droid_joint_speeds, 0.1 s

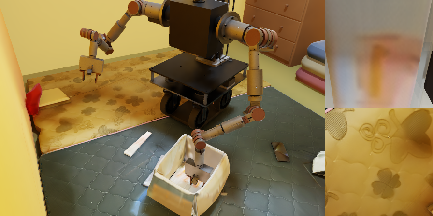R joints -78 52 103 -120 40 116 -19, 460 -452 359, 29 -1 -96, 61 -77 20, 72. L joints -105 -68 135 -68 -29 66 -51, 453 422 33, -1 3 -100, 13 -99 -4, 66. Camera 1320 938 1210, -62 -55 -56, -66 75 0

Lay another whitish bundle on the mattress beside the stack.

[0.00, 0.00, 0.00, 0.00, 0.00, 0.00, 0.00, 0.01, 0.01, 0.01, 0.00, -0.03, 0.01, -0.01, -0.01, 0.38]
